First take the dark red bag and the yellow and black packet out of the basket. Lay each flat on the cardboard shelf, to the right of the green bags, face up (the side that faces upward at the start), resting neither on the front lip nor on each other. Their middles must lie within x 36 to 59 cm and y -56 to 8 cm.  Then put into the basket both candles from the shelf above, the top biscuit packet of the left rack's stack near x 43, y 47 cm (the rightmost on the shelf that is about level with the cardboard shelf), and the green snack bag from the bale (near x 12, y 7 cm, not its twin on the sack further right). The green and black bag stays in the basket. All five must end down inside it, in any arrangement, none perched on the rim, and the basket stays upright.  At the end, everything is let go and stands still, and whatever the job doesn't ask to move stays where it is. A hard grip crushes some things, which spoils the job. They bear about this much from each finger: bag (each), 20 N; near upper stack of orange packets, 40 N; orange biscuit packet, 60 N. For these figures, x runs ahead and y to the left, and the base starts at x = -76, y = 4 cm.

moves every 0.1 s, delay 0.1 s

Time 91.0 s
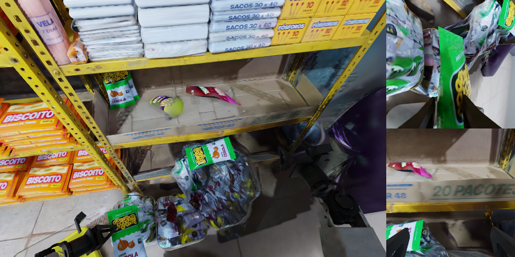C553 R584638336483517597599500517084e588647176 L425707282563557553556419519028e371597181 E500553

L473504483
L467504482501498500500
L475509482
L478509481499498501500e492487506
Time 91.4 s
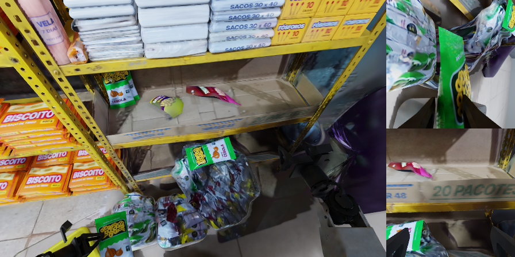C553 R584638336483517597599500517084e588647176 L413708274562557554556420521028e367590182 E500553

L475507481e490485509
L467507480499499501500
L471506488
L476507485499498501500
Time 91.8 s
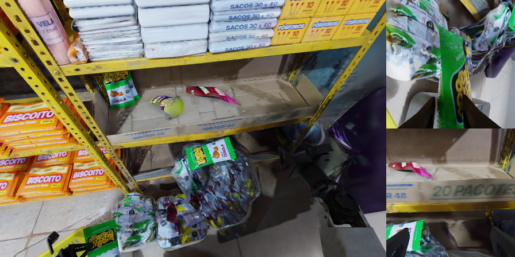C553 R584638336483517597599500517084e588647176 L405710268561557555555420522028e365586183 E500553

L476508482499498501500e493490510
L469511478498497502500e492488513
L474508486498499503500
L474505494500498503500
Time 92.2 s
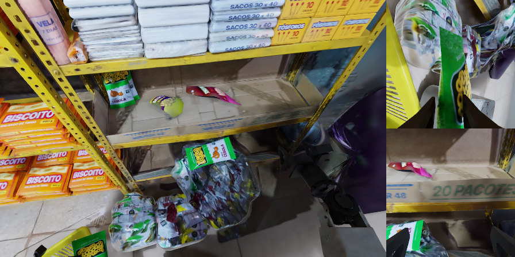C553 R584638336483517597599500517084e588647176 L396714259558559556555421527028e364582185 E500553

L474508489500497502500
L470513480499496503500e497498508
L476512482498497503500e496496512
L479512488497498504500
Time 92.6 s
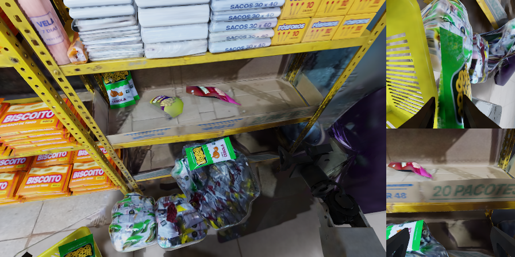C553 R584638336483517597599500517084e588647176 L386717252553562558557423530028e363581186 E500553

L473510500499497505500
L469515492498496506500
L478514488498497505500e499503505
L484519484496496505500e501506504
